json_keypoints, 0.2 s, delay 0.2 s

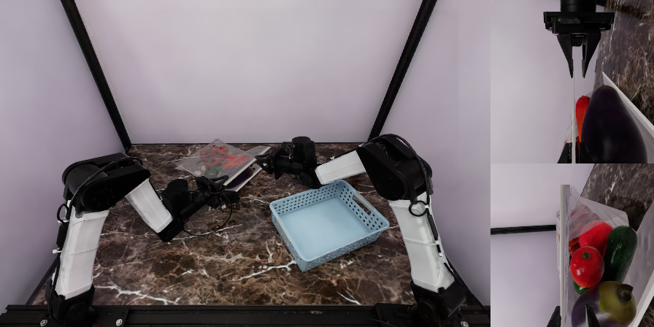R 494 -35 111, 55 80 -23, -13 -19 -97, 18. L 387 81 114, 75 -66 0, -17 -20 -97, 1. Camera -180 8 658, 77 1 -64, 0 -100 -1
{"right": {"points": [427.7, -131.2, 138.4, 496.1, -31.1, 129.2, 491.1, -38.4, 92.1]}, "left": {"points": [296.7, 160.3, 113.5, 385.1, 79.0, 103.4, 388.7, 83.2, 124.2]}}

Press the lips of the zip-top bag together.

{"right": {"points": [416.5, -146.9, 144.0, 484.8, -46.9, 134.4, 479.6, -54.2, 97.2]}, "left": {"points": [296.9, 159.7, 112.4, 385.4, 78.7, 101.8, 388.9, 82.4, 121.2]}}
